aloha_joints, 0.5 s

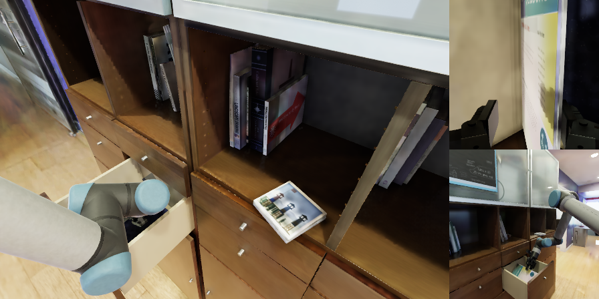R joints -205 -30 94 -132 -51 -33, 620 29 -199, -2 69 -72, -1 -72 -69, 46. Camera 458 -510 430, 59 49 -64, 64 -77 0
[-3.575, -0.516, 1.649, -2.295, -0.898, -0.579, 0.54]

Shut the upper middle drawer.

[-3.516, -0.496, 1.674, -2.488, -1.047, -0.451, 1.00]
